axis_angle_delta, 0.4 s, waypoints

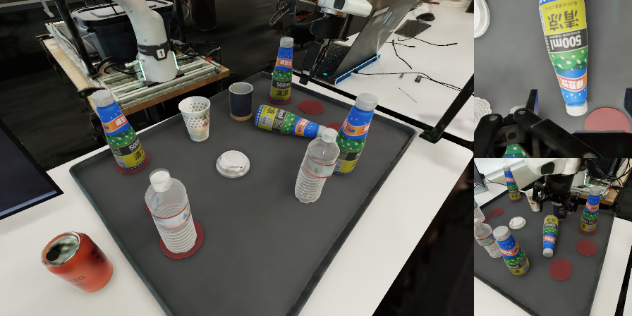R 596 183 171, -3 -24 -97, -36 91 -21, 88. Camera 943 -350 477, -55 44 -71, 64 77 -1

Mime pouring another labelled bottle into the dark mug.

position: 1.8 -0.1 -4.1; rotation: 0.01 0.88 0.47 12.6; gripper: 8.8
